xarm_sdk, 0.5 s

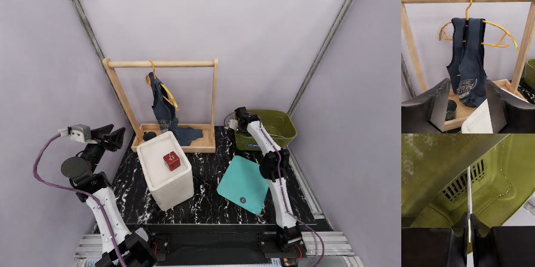R 574 -268 158, 54 -33 -77, 75 -22 62, 4. L 308 381 456, 90 -28 33, -29 -96 0, 49. Camera -115 55 869, 69 0 -73, -1 -100 -1
right.set_servo_cartesian([574.0, -268.3, 158.5, 141.2, 7.4, 67.6])
right.set_gripper_position(41)
left.set_servo_cartesian([308.3, 380.8, 455.7, 0.6, -70.7, 162.4])
left.set_gripper_position(476)

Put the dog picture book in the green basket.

right.set_servo_cartesian([573.2, -271.0, 148.9, 142.2, 8.1, 68.3])
right.set_gripper_position(0)
left.set_gripper_position(489)
